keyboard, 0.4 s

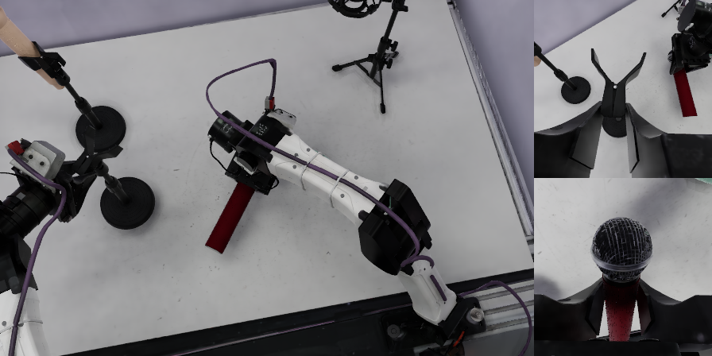R -40 1052 333, -2 97 23, 90 12 -42, 39. L -301 832 281, 49 33 81, 85 0 -52, 26. Camera 1137, 0 95 31, 100 0 0

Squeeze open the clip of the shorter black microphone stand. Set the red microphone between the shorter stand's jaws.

R> a49 r56 w26 i12 q16 j10 x39 L> a32 f30 w14 i1 q1 x26
